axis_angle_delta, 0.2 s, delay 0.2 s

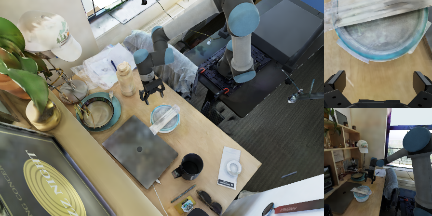R 559 -99 114, 8 41 -91, 98 -19 0, 85. Camera 935 387 1208, -30 -34 -89, -75 67 0

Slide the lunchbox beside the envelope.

position: 0.0 0.7 -6.6; rotation: -0.61 0.58 0.55 0.1; gripper: 8.5
